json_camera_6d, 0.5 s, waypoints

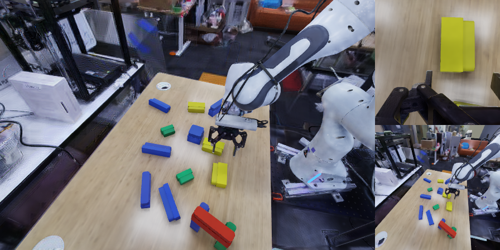R 145 111 738, -13 93 35, -98 -17 9, 76. Camera 686, 5 -69 -72
{"arm": {"position": [0.145, 0.111, 0.738], "rotation": [-0.144, 0.330, -0.933, -0.981, -0.169, 0.092], "gripper": 0.076}}

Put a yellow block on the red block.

{"arm": {"position": [0.140, 0.155, 0.756], "rotation": [-0.144, 0.348, -0.926, -0.983, -0.158, 0.093], "gripper": 0.077}}
